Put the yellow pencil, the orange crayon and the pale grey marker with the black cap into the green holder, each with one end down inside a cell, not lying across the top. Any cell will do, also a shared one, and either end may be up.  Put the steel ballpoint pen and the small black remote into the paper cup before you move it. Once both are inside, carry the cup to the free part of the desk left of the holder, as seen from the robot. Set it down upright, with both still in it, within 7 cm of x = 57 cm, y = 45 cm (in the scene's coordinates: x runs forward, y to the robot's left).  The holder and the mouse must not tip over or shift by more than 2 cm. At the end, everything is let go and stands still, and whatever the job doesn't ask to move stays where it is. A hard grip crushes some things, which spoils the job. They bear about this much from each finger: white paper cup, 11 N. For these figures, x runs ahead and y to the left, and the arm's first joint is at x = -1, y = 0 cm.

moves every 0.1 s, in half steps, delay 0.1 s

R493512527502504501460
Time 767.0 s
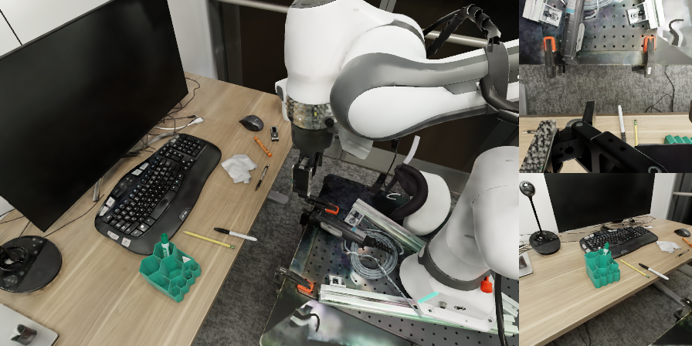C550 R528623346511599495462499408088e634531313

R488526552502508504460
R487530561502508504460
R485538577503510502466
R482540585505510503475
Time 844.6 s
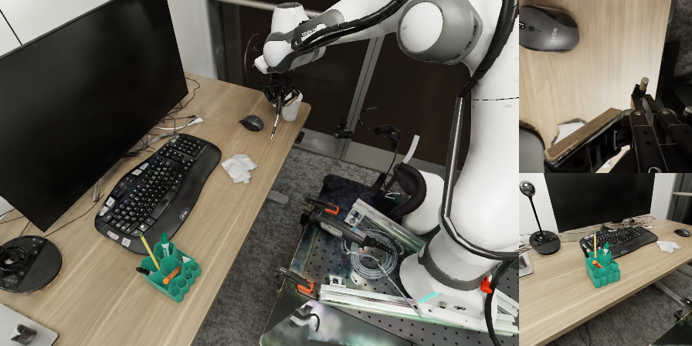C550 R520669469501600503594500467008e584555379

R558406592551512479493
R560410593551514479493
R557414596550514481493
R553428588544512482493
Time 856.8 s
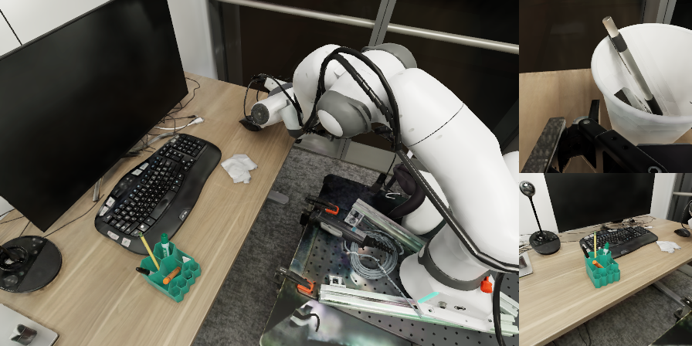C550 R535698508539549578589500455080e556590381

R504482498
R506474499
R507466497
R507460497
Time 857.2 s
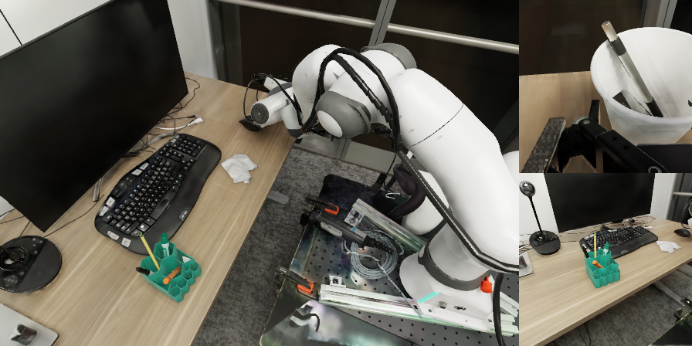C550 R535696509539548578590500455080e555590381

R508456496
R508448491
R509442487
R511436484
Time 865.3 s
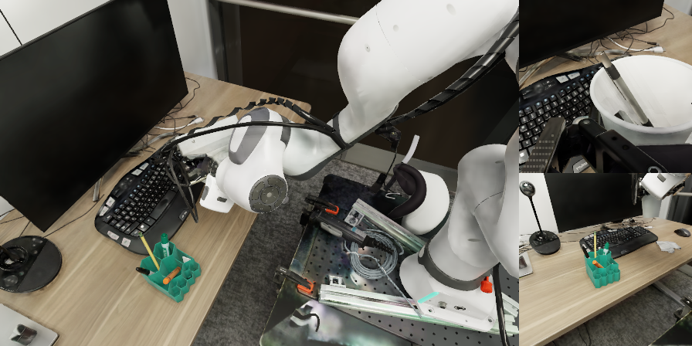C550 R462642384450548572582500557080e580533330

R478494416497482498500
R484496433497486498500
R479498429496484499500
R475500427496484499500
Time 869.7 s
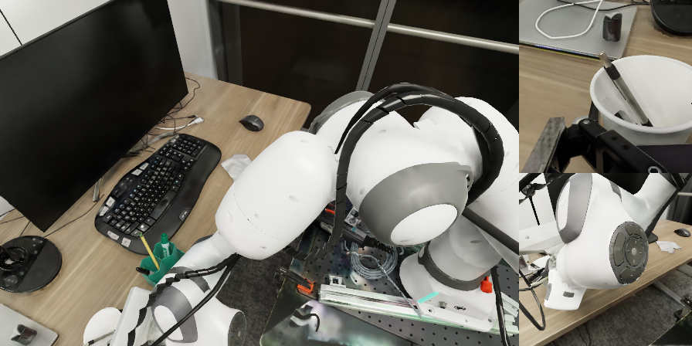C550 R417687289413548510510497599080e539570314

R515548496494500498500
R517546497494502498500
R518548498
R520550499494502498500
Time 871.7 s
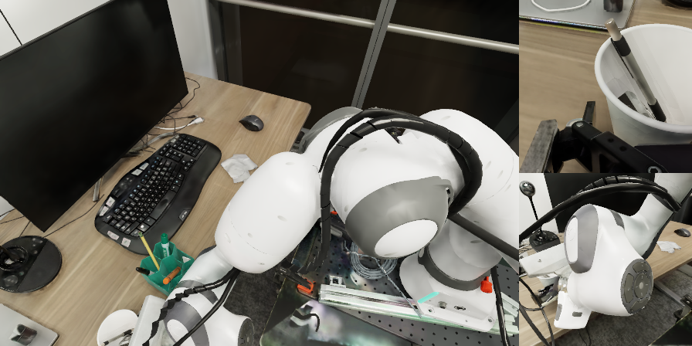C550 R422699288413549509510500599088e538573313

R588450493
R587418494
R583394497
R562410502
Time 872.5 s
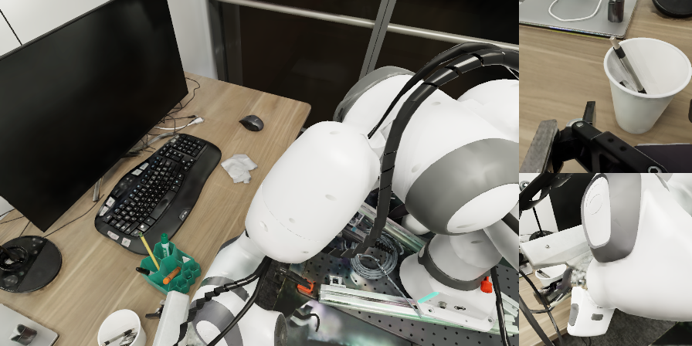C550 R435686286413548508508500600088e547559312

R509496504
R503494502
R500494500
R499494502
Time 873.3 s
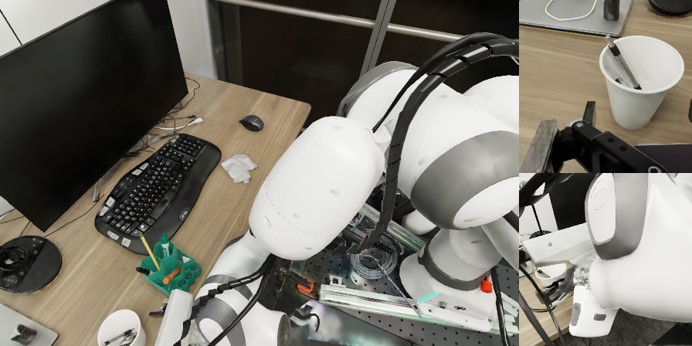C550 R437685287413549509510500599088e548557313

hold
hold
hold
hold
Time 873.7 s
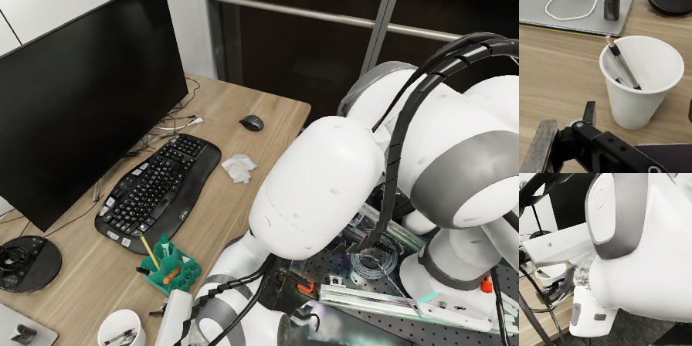C550 R437685287413549509510499599088e548557313

hold
hold
hold
hold
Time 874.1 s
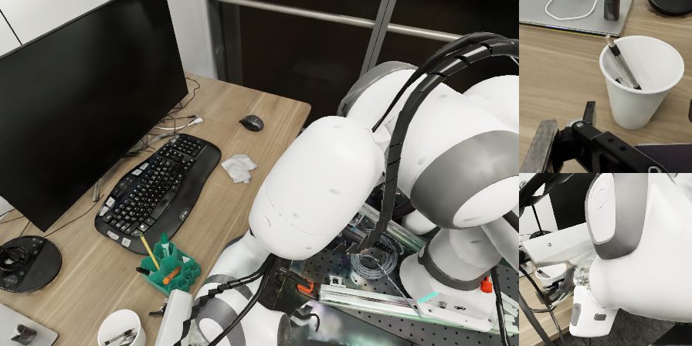C550 R437685287413549509510499599088e548557313

hold
hold
hold
hold
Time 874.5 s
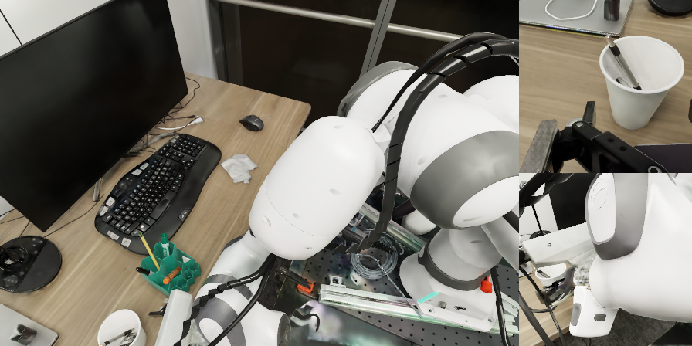C550 R437685287413549509510499599088e548557313

hold
hold
hold
hold
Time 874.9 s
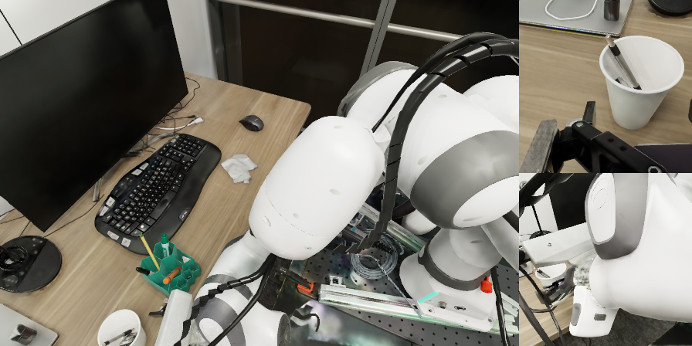C550 R437685287413549509510499599088e548557313

done
